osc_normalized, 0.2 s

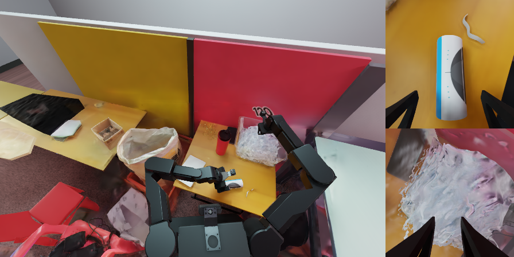R 541 -404 173, 29 3 -96, 10 -100 0, 35. L 276 -136 66, 3 -63 -78, -100 -3 -1, 82. Camera -68 70 942, 66 -3 -75, -6 -100 -1

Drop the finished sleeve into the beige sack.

[0.000, 0.000, 0.000, 0.000, 0.000, 0.000, 0.30, -0.018, -0.069, -0.153, -0.002, -0.004, 0.002, -0.64]
